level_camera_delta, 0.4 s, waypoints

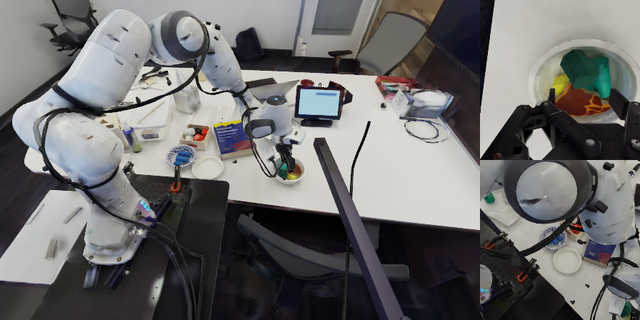R 209 775 651, 24 97 -6, -27 13 96, 71. Camera 850, 0 75 66, 100 0 0

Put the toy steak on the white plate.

R515475509503519522512
